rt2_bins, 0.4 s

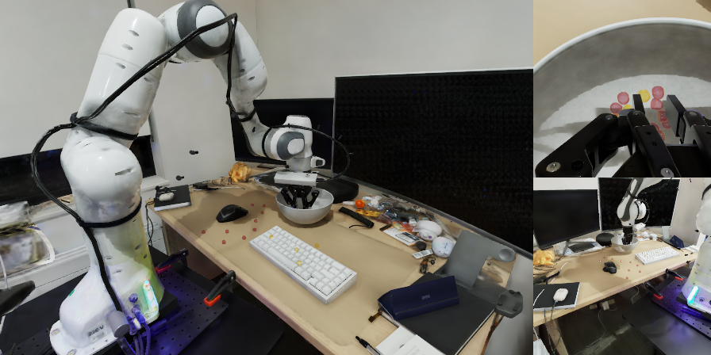R 566 -132 44, 0 -1 -100, -26 97 -1, 28. Camera -217 -560 503, 76 56 -34, 58 -81 -4

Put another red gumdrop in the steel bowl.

0 132 163 180 128 128 128 166
